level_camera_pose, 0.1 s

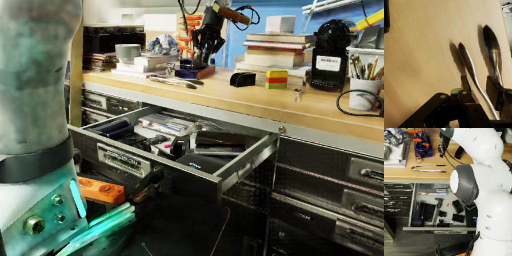R 36 144 1077, -27 96 -10, -82 -28 -49, 26. Camera 584, 0 35 94, 100 0 0
R509536519473596490418472451026

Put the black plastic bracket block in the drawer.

R515536519476597495407475471031
